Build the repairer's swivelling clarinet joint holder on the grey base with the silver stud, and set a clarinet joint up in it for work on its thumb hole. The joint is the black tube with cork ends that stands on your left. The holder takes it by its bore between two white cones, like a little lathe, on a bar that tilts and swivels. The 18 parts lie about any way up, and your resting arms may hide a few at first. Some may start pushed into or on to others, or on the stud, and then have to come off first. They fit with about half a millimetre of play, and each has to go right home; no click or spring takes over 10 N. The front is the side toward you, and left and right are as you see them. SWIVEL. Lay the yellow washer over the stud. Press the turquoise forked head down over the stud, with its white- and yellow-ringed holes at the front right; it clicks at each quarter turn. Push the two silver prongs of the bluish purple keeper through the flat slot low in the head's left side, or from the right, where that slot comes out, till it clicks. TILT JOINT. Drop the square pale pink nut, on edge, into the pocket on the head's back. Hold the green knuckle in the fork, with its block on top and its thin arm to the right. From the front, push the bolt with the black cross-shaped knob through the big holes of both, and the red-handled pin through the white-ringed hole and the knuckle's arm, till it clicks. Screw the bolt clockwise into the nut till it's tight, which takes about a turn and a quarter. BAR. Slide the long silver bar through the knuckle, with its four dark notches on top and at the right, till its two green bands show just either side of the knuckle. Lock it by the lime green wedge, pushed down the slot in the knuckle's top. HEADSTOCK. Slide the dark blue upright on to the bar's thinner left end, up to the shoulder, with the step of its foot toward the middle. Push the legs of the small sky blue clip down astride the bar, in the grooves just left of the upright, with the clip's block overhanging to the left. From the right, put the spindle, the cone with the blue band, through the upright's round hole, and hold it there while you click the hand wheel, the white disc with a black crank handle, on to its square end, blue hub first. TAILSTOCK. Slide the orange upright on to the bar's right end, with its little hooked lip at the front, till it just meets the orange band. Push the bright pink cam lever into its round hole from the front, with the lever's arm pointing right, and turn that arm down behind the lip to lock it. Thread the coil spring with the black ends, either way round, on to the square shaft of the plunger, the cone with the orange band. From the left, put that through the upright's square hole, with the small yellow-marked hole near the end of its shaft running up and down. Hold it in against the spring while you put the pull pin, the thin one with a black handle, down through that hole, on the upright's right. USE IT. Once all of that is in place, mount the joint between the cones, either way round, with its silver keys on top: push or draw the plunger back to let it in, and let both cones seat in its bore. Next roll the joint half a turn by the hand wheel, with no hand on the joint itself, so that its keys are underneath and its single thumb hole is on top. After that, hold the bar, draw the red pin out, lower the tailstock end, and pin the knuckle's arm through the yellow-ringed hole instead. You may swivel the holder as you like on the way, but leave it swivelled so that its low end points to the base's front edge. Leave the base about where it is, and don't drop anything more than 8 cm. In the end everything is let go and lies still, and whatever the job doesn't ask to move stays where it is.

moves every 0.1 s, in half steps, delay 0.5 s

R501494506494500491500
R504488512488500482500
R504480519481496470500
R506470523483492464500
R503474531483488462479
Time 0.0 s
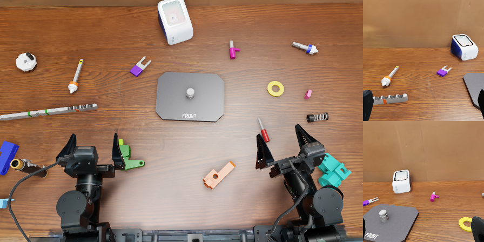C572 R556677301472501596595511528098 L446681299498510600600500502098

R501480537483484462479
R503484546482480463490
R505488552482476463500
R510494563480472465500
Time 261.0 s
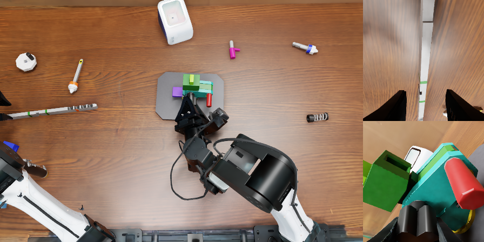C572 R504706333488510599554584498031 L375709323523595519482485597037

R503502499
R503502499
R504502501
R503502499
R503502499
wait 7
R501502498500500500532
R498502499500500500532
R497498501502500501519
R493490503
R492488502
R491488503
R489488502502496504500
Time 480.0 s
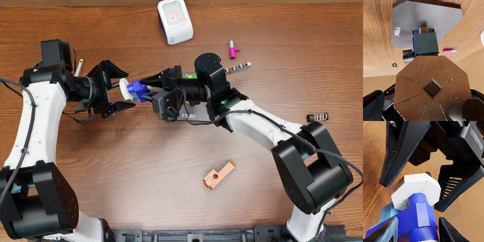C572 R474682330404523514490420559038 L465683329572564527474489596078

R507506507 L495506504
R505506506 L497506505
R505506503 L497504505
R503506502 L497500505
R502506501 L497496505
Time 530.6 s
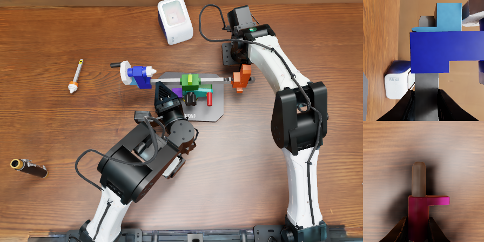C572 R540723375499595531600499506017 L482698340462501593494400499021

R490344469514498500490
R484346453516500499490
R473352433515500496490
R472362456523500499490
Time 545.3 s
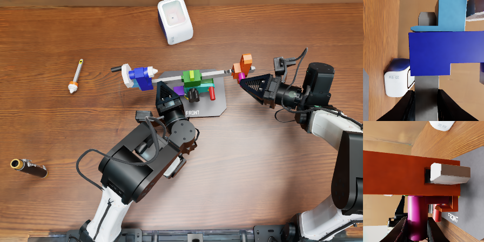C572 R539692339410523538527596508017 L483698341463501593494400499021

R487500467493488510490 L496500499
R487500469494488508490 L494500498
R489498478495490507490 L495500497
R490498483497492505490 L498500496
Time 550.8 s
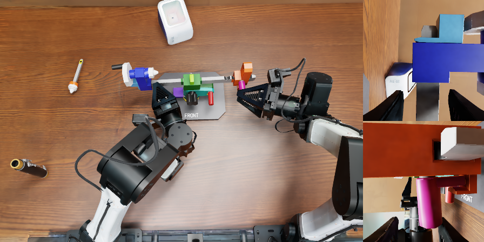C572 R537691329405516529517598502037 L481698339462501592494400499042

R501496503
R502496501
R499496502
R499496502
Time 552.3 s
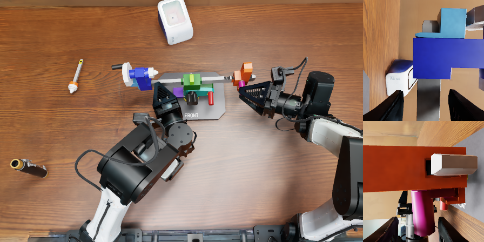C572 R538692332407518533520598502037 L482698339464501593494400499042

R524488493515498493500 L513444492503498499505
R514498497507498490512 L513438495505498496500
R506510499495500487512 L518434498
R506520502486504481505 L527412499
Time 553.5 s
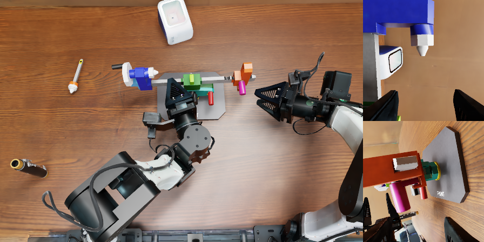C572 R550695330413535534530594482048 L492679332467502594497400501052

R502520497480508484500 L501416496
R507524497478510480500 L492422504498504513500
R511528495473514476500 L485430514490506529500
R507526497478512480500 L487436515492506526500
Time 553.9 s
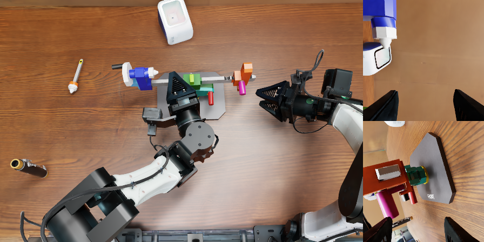C572 R552698331418545534537589472048 L493667331468501595497400500052

R512528496475516476500 L477432523494506527500
R517532492469518471500 L474444528487508537500
R524534493465522466500 L469454535482510544500
R531534494467524463500 L471452536482512544500
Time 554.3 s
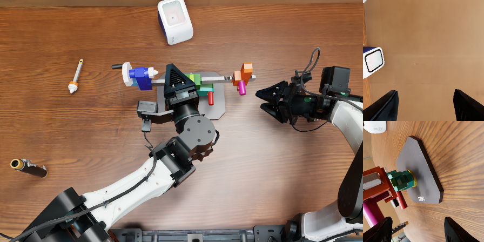C572 R553701330424556532542581460048 L492656329469503595504400504052

R536536490468528461500 L470462537481512542500
R538538487468528459500 L471472538479514544500
R542534485469530457500 L470478537479514544500
R548532487472530456500 L468482536477516545500
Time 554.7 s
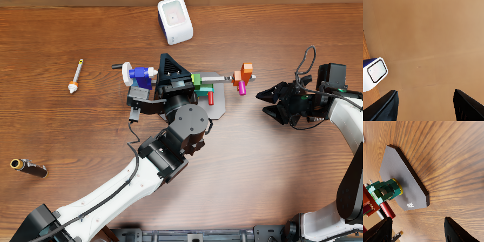C572 R555705330433568529548569446048 L487649332470505595521403512052

R551530486474532456500 L466484535477518545500
R555530484476532454500 L465484534478518543500
R556528482477534453500 L465490534477520540500
R558526482478534451500 L463496533476520542500
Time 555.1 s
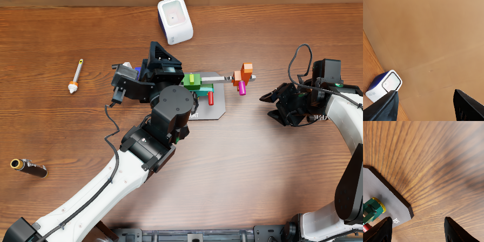C572 R560709329450583524551551431048 L480646336472512595543413523052

R560526483481534450500 L461498529475522541500
R563524482482534449500 L459500528475524541500
R564522481483534447500 L458502527474526538500
R566520482486534447500 L457504524474528538500
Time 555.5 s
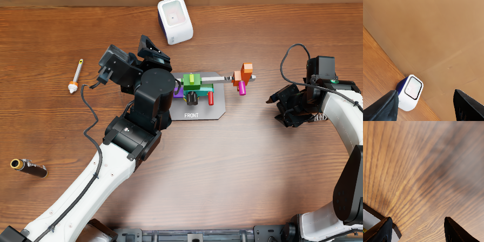C572 R566712327471594520548532419048 L473647341475522594563430533052

R566518482487534445500 L455508520474530535500
R567514480488532446500 L454512517472532534500
R566506485492532444500 L452514513470534533500
R566500485495530443500 L453514512471536531500
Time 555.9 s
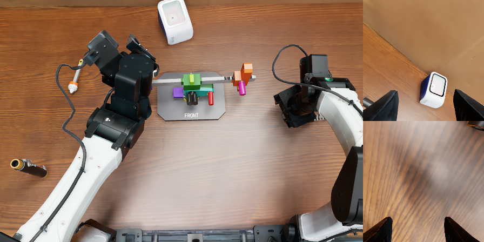C572 R573713327494598516540517410048 L465651344477534591578450538052

R560494487496528446500 L451516508471538528500
R554492488498524450500 L452522503470540526500
R540496491497516462500 L451524498471544524500
R527504489496510473500 L450524492471548521500
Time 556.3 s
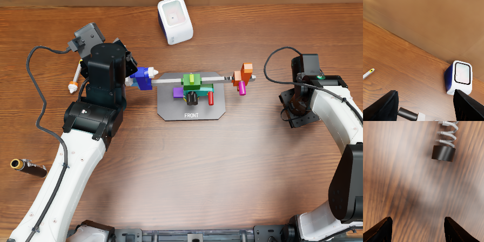C572 R581713325519597512528507404048 L455655344481547586589471535052

R517508490494506481500 L446528490474552516500
R511512488492502487500 L447530493478554511500
R508514488491500489500 L468524500485544507500
R508514488490500490500 L474532514492540504500
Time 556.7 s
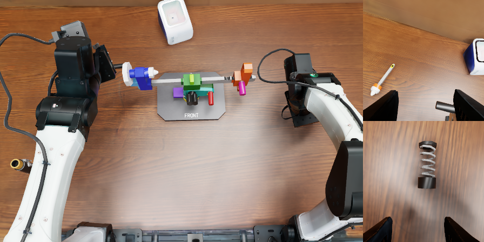C572 R588711325540591510517503401048 L445659341486560579596489526052

R504512491491500492500 L469544520496534502500
R503506495496500495500 L452560521493530503500
L468546519496524502500
L474556524499520502500
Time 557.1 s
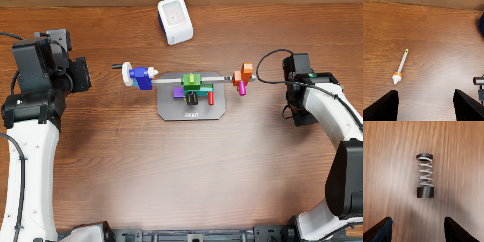C572 R590710325546588509514504401048 L434665336495573569600498509052

L474564531502514501500
L466592528496510499500
L474590514489508498500
L474590509492506497500
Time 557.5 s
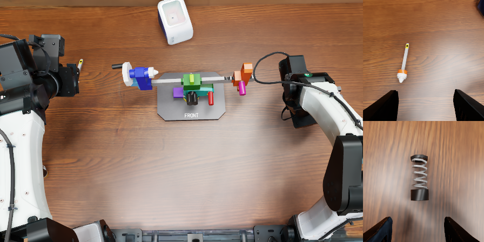C572 R591712324549587506514499401048 L428672337504576565600499495052

L472588512497506498500
L468604512494504498500
L478594504491504496500
L479592498491504496500
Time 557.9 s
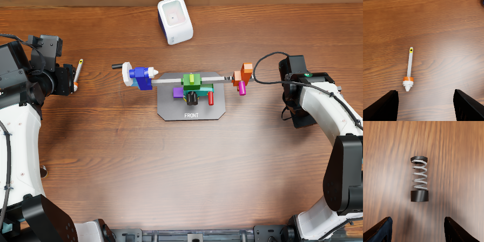C572 R591712324549587506514499401048 L423679341506575566599501490052

L478584500494504498500
L478588497494504498500
L481586492492504497500
L486572493493504495500
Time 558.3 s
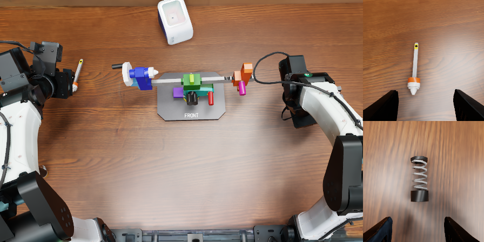C572 R591712324549587506514499401048 L419689343506575565599501489052

L487562494495504497500
L490556493495504497500
L492554490495502497500
L494552491495502497500
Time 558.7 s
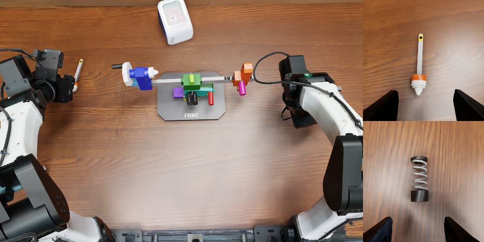C572 R591712324549587506514499401048 L416699344506576564599502488052

L494550491495502497500
L491550492495502497500
L492552490495502497500
L494548491496502495500
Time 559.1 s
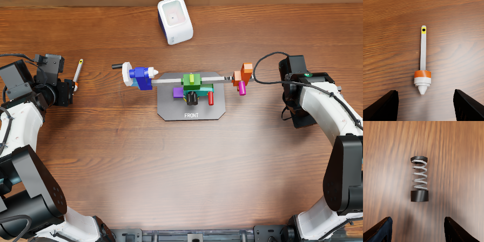C572 R591712324549587506514499401048 L414704344507577564599502487052

L497542491495502494500
L497536491496502495500
L497532493495502497500
L498532492495502497500
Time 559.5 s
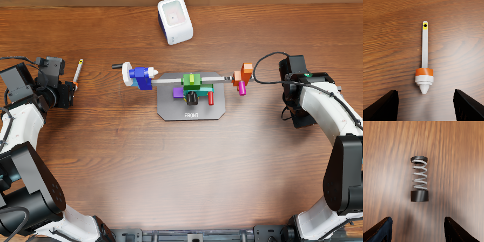C572 R591712324549587506514499401048 L413707344506577564599502487052

L497530493495502497500
L497526493
L499516494
L501506498
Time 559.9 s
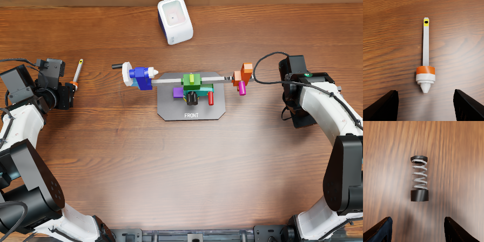C572 R591712324549587506514499401048 L413709343507577564599502487052

hold
hold
hold
L501518516
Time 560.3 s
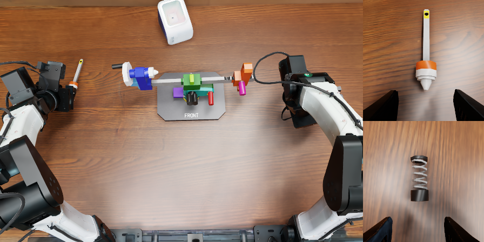C572 R591712324549587506514499401048 L412712342508578562599500487052

L506532526500502500500
L509540530
L511522527
L507504532
L504496537506500502500
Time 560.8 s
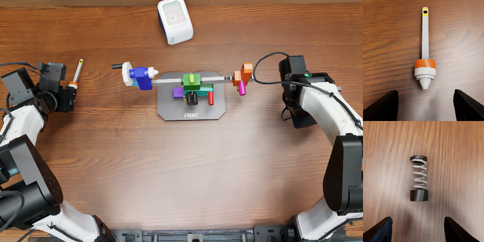C572 R591712324549587506514499401048 L412713343508578562599500486052

L503498538506500502500
L501496537506500502500
L501492537505500503500
L502492536
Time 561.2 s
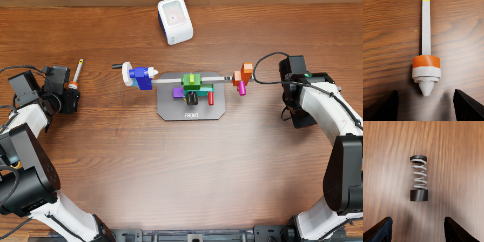C572 R591712324549587506514499401048 L413721344510579560599499486052

L503496534
L503500531
L505500525
L504500519
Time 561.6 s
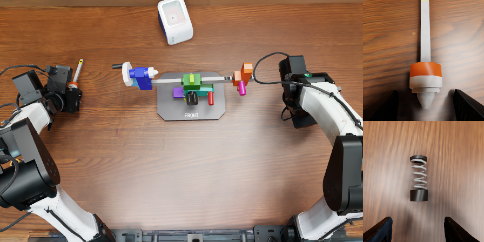C572 R591712324549587506514499401048 L413724346510579561599499485052

L504500515
L504500515
L504500515
L504500515
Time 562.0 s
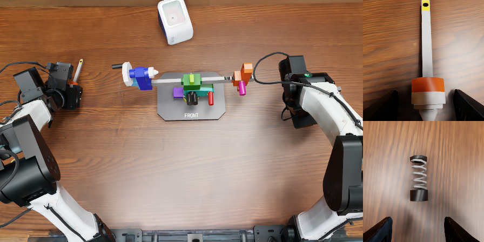C572 R591712323549587506514499401048 L413724349510578562599500484052

L502500511
L502500508
L501500506
hold
hold
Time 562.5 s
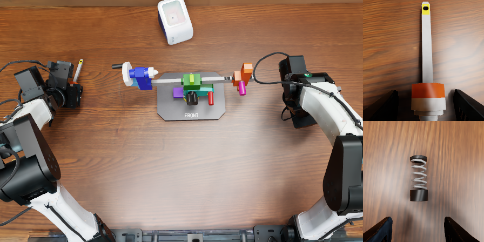C572 R591712323549587506514499401048 L413724350510577563599500484052

hold
hold
hold
L500500500500500500460
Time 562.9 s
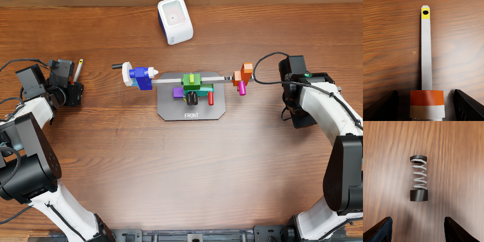C572 R591712323549587506514499401048 L414724351509577563599500485052

L500500500500500500460
L498500499500500500470
L497500498500500500476
L497500498500500500476
L498500499500500500476
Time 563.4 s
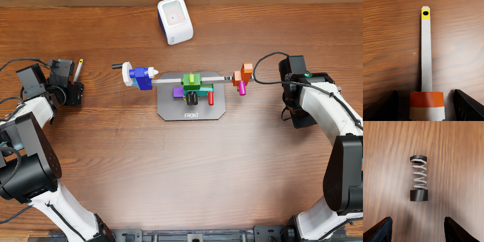C572 R591712323549587506514499401048 L414724351509578562599500485042

hold
hold
hold
hold
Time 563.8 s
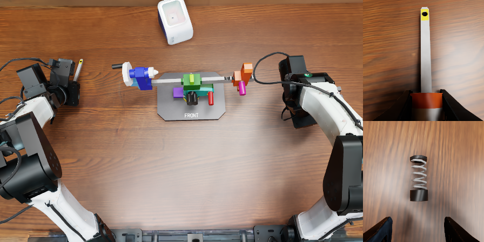C572 R591712323549587506514499401048 L414724351509578562599500485025

R511520502
R521536505
R523544501
R522540496494498498500
R518538495493498500500
R517534500494498498500
R517534500
R516532499493498500500
R516528499
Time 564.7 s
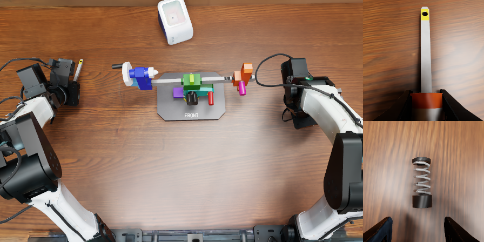C572 R593716324549587508514502401048 L414724351509578562599500485025

R514526497
R512528496
R512528496
R511524498
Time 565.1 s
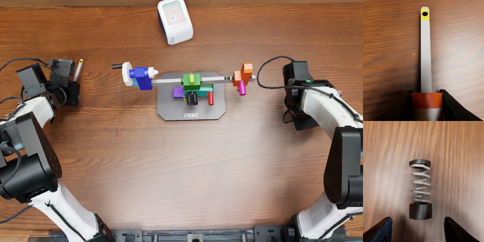C572 R594719325549587508514501401048 L414724351509578562599500485025

R507518497
R504514498
R504514498
R504514498
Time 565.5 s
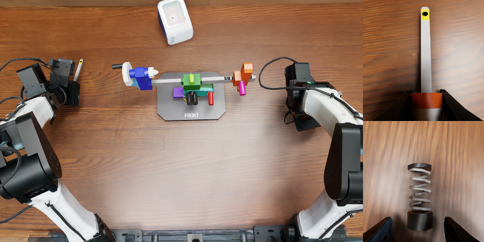C572 R596722325549587507514500401048 L414724351509578562599500485025

R504514498
R504512498
R501506498
R500504500
R501504498
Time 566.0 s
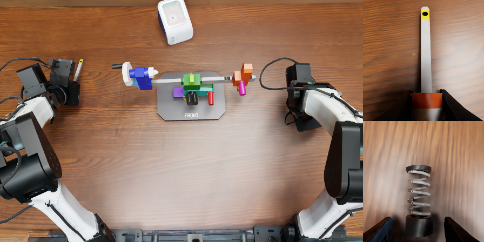C572 R597723325549587507515500401048 L414724351509578562599500485025

R501504498500500500460
R500504500500500500460
R499504497500500500473
R499504497500500500478
